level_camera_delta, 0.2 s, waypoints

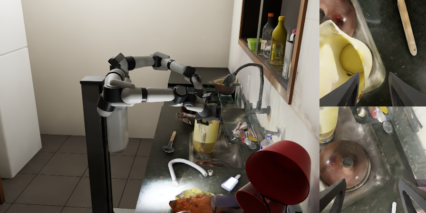R 260 585 1383, 55 74 39, 81 -36 -46, 70. L 198 645 1664, -18 92 -34, -88 0 47, 39. Base. Camera 785, 0 34 94, 100 0 0

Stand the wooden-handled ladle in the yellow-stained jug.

R501499500500500500499 L490470510500500502501 B500500499
